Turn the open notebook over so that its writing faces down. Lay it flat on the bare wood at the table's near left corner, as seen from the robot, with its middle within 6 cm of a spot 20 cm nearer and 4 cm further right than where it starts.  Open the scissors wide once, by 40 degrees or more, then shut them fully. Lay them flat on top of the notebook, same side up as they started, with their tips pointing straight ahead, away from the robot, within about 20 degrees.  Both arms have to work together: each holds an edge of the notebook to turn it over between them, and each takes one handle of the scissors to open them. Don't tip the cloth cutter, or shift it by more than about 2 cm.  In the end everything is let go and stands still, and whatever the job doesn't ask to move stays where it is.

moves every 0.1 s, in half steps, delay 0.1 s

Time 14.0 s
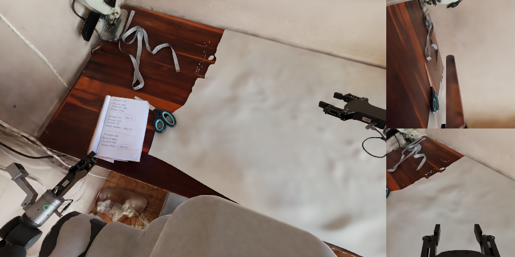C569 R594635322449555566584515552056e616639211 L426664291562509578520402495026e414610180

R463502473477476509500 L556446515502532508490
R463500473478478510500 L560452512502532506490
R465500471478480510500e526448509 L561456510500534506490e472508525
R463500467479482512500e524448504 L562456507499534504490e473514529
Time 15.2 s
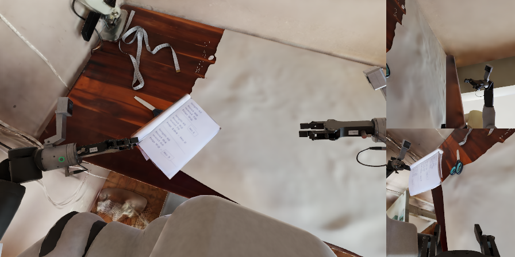C569 R571635299412546514545569557056e628616211 L464641294596516523520403484026e394611201

R480502454479502527500 L567468495503528495490
R483500455480506526500e507484452 L569468495502528493490
R485500454480508526500e509472445 L570468497502528493490
R491502455484510525500 L570470497504526493490
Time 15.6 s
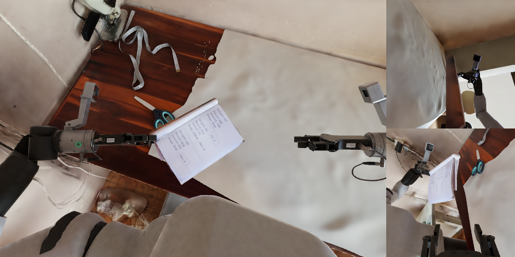C569 R566633290405528511530584545056e629615204 L477636294599513504513403480026e387609216

R492498457485512527500 L569472495506526492490
R496504472489508513500 L542482494503516495490
R497504476491506511500 L536482496503514495490
R495494476493508519500 L541480497504514493490
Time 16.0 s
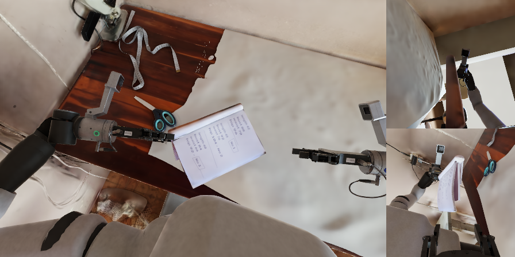C569 R564632284402514515519591536056e629611195 L488632293599510490507403476026e384607231

R497502474492510515500 L544478494504514493490
R498504484494506508500 L526486497501508496490
R498502486495504505500 L520490496501508496490
R496498487496504509500 L522488498503508495490
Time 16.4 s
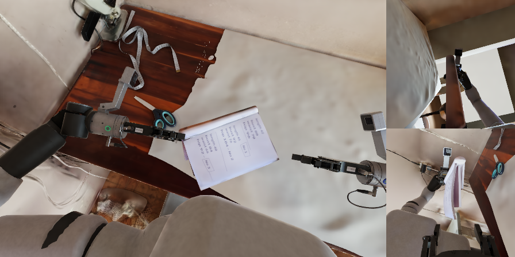C569 R564630280402505520512594532056e629607189 L494630293598507483502403474026e383605240

R498502486494504508500 L522488498503508495490
R497502488496504507500 L518488497501506496490
R497500490497504505500 L516490498501506498490
R499500490495502505500 L516488498501506498490
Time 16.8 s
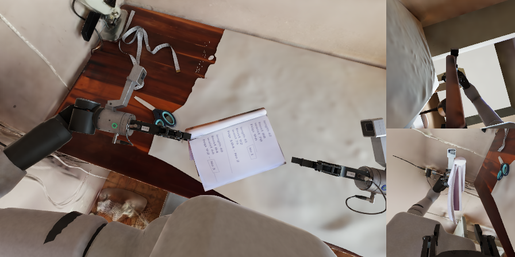C569 R563630278403500523507595530056e629604187 L498629292598505479499404473026e384603246

R499500490497502505500 L516488498501506496490
R497500490498504507500 L514488498501504496490
R498500494 L508492500
R499502496 L504494499
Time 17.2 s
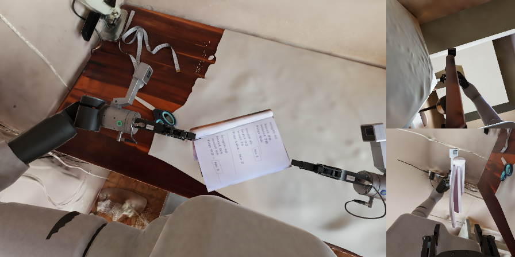C569 R563629276403496525504596528056e629602186 L501628292597504476497404473026e384602250

L502494499
L502494499
L502494499
L502494499
L502494499
L502496499
hold
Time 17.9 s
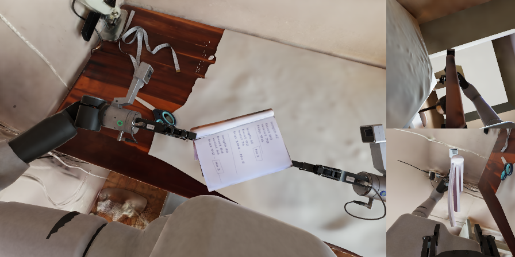C569 R563629276403496526504596528056e629602185 L501627292597504476497404473026e384601251

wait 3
Le500476508
Le501462516
L499508496
L499504496
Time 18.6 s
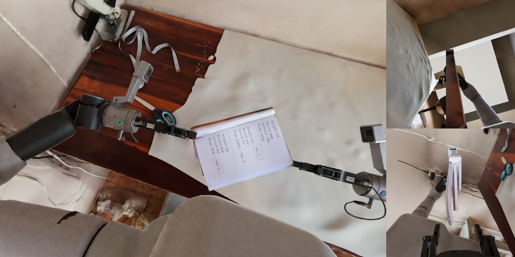C569 R563629276403496526504596528056e629602185 L501627292597504476497404472026e384598252

hold
L502494501
L502496501
hold
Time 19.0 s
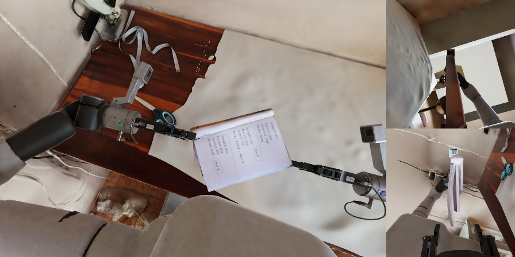C569 R563629276403496526504596528056e629602185 L501627292597504476497404473026e384597252

hold
hold
hold
R481500499500504500500 L502500501502504499490
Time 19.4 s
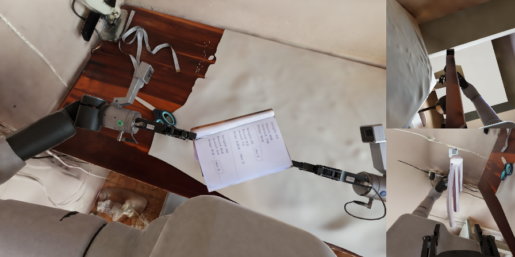C569 R563629276403496526504596528056e629602185 L501627292597504476497404473026e384597253

R465500500500508500500 L504500501
R469502494 L502500501500504500490
R474502497498502499490 L503500503
R476502503499502498490 L503500503500504500490
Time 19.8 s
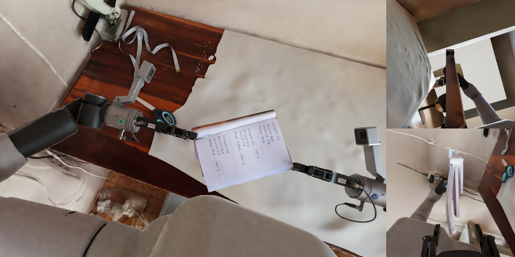C569 R557629276405496529505596527054e629600184 L502627292596503474496404472026e385597255

R475500501500500500494 L502500501
R486500502
R486500502 L502500499500504500490
R487500504
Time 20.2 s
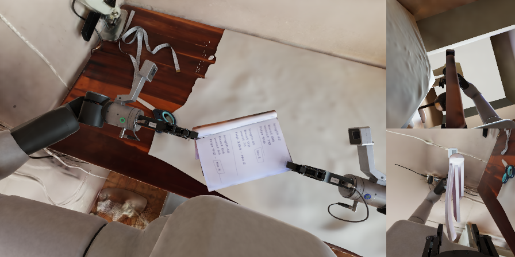C569 R554629277405497530505596527047e629600184 L502627293596503472495404473026e385597256

R485498504 L502500501e502512508
R485498506 L502500501500504500490e502512508
R485496506
R488496503 L501496502
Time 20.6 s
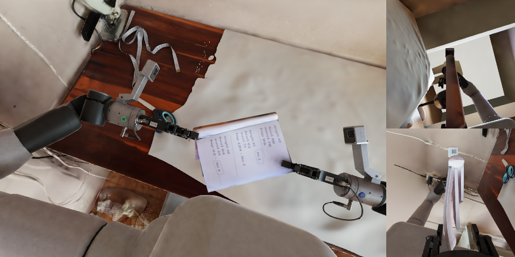C569 R551630277405497530505596526047e629601185 L503627293595503470495404473026e386598258

R494498502502500499460
R499498502502500499460
R501498502500500500468
R501500502500500500475
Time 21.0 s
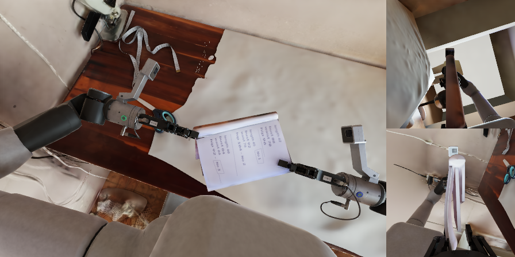C569 R550629278405496530505596527026e629602185 L503627293595503470495404472026e386598258

R501500502502500499475
R501500502502500499475
R500500500515502494490 L502500499515502494490
R500500500530502489490 L502500499530502489490
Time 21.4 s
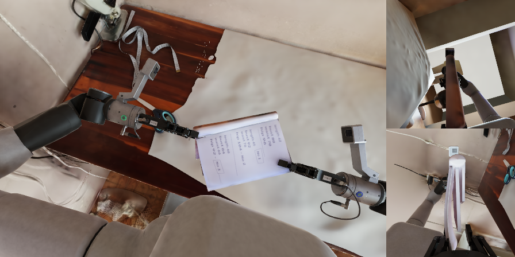C569 R550629278405496530506595529026e629602185 L503627293595503470494405470026e386598258

R500500500546502485490 L501500498546502485490
R500500500557502482490 L501500498557502482490
R499500498565502479490 L501500498567502479490
R499500498573502477490 L499500498574502477490
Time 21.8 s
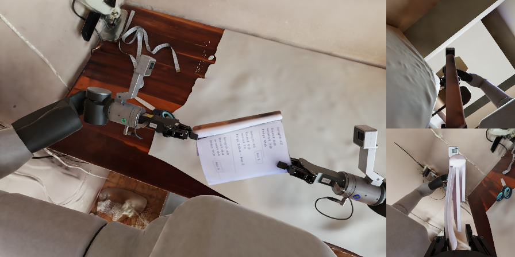C569 R550629278405497531518576562026e629601185 L503627293595503469482424438026e386598258

R499500496574502477490 L499500498574502475490
R499500498574502477490 L499500498574502475490
R498502499574502477490 L500500500574502475490
R498502499574502477490 L500500500576502476490
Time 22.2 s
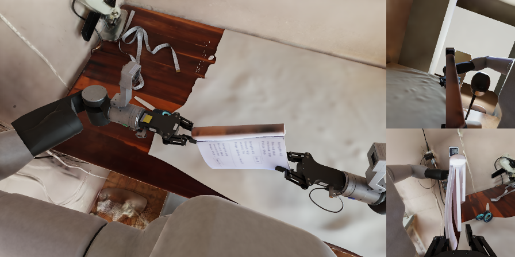C569 R550629278405497531529525592026e629602185 L503627293595503469471474408026e386598258

R499502498573502477490 L502500499574502477490
R499500498573502477490 L501500502574502475490
R498500499574500477490 L501500502576502474490
R498502499574500477490 L501500502576502474490
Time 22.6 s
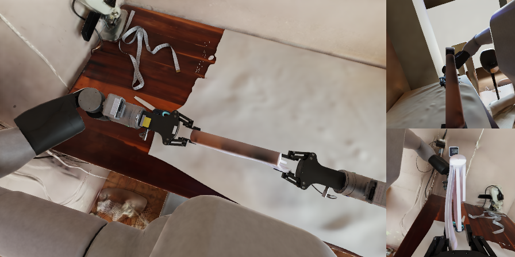C569 R550629278405497531530466589026e629603185 L503627293595503469470534411026e386597260

R498502499575502479490 L500498500574502475490
R499500496575502479490 L500498500574504475490
R499498496573500479490 L500496500574504475490
R497496497576500476490e490538488 L500494500576504474490
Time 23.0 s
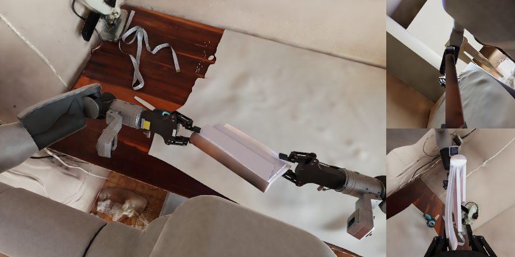C569 R550630278405497531520419556026e629606186 L503628293595504469479580444026e387597263

R496498495574500477490e487550483 L499494498577504472490
R495500491573500479490e481558478 L499494496579504471490
R495500491560500485490 L498494494570506474490
R495498491549500488490e482548482 L496492493560506477490
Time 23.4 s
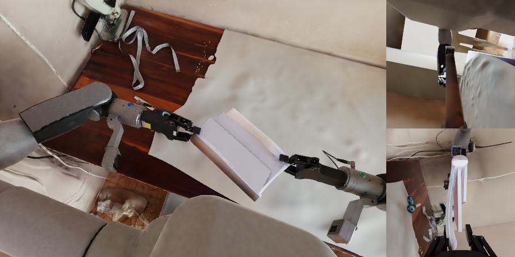C569 R551630279405498531506401511026e627613184 L503628294595505470490598485026e388596264

R496496495522500496527e491520492 L498490494532504487490
R498498499504500499527 L499494498505500496490
R498502501500500500522
R498502499500500500505
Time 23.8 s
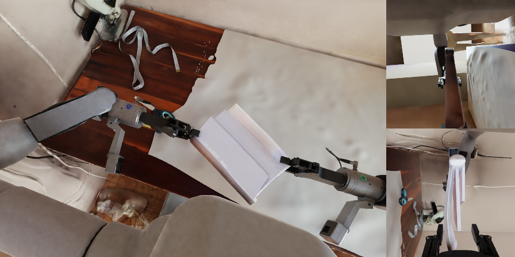C569 R550629278405497530502400496049e625618182 L503628293595504469497600505026e388596264

hold
hold
hold
hold
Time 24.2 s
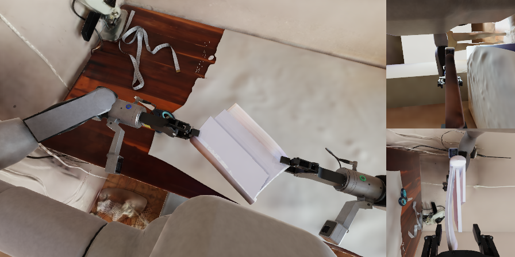C569 R550629278405497530502400496052e625618182 L503627293595504469498600505026e388596264

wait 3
R520506496 L476504509499496498490
R538510493501502498500 L451508516499492498490
R531518506500508494492e511456495 L440520523498482499490
R512526513499510490492e515446502 L444526522496474495490
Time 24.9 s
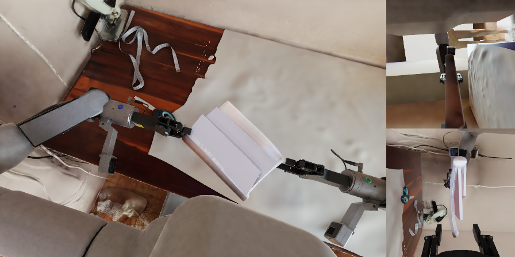C569 R554630278405498531501400494050e625617181 L497628295596502473499600505026e386598258

R491538519500512485495 L445536520494468493490
R479538529502514485500 L445540518495464495490
R473538530501512487500 L444542516495464495490e495540404
R473532535502512491500 L444538514495464495490e502544404
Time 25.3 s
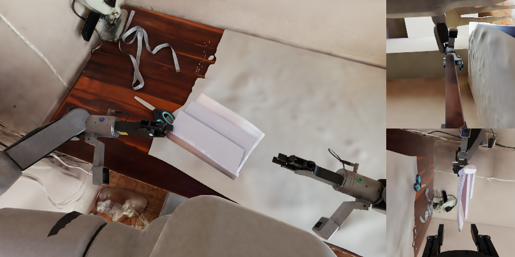C569 R553638283409508541489401494044e626613181 L485635299600498496502600502026e383601243

R474528539502512493500 L444534516495464495490
R474526541502512493500e491542513 L444534514495466495490
R475524545499512496500e488546518 L441536511493468498490
R475524545498512499500 L439538511494468500490e521526421
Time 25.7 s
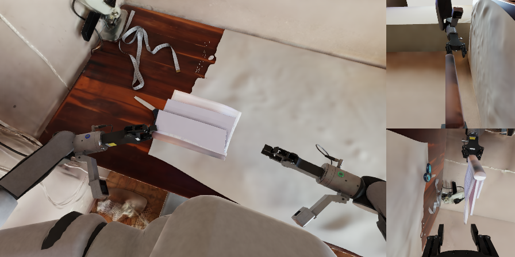C569 R548646291414514549481402496044e624621183 L474642302598494521506600500026e385607226

R478520548498512501500 L439536511494468500490e526530422
R483520551495510504500 L439532511493468498490
R486518554491508507500 L439532511494468500490
R487516556492508509500 L436534510494470502490
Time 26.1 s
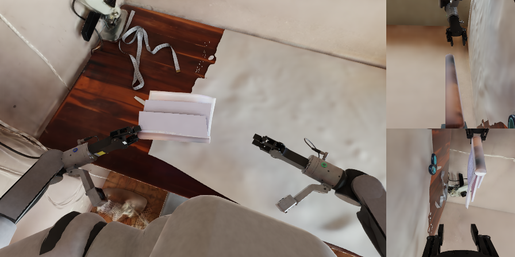C569 R544652301418517555481402502044e621631188 L461648305590495543507600497026e389611212

R491506534496506507500 L435534506495470504490e533518441
R495498512 L435532506493470504490e537524440
L436526508494470502490
L436526508497472503490
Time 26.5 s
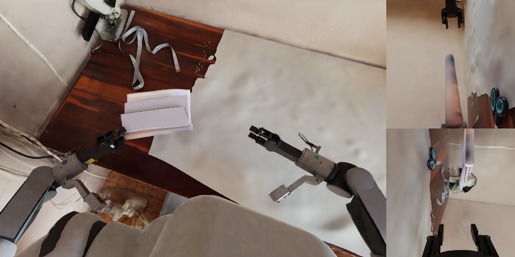C569 R543653306420516557484401505044e618636192 L448655306579499561506600494026e395613201

L435530506495474505490
L435528504495474504490e535520463
L435528504495472504490e539524462
L433524507497472505490
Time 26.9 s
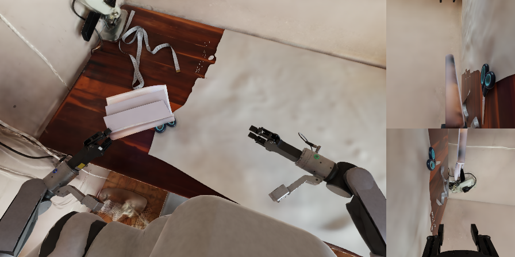C569 R543653306420515557485401505044e618637192 L435660308566503575505600492026e400615194

L433524505498474507490
L432524503495474505490
L432526503495476505490e529520479
L434526502496476507490e532524480
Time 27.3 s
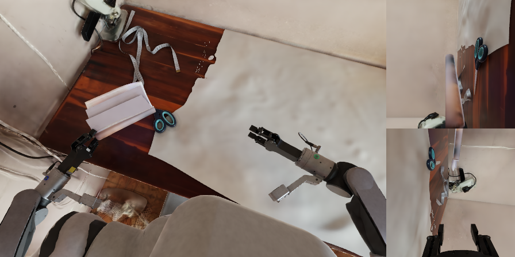C569 R543653306420515557485401505044e618637192 L421665309550507586503599490026e405617189

L432520503498474507490
L434520502500476506490
L438524501498478507490
L444524501498480507490
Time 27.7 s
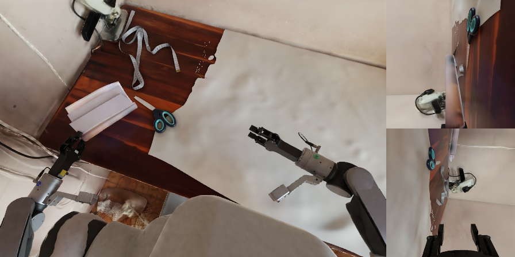C569 R543653306420515557485401505044e618637192 L407669309534511594500599489026e410620186

L465514502499488504490
L478520502501492502490
L480524502501492502490
L482526501499494502490
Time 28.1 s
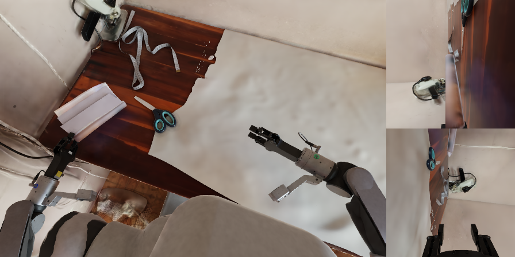C569 R543653306420515557485401505044e618637192 L400673309525512596498599488026e412622186

L492514500
L498514501
L501516502
L501518502
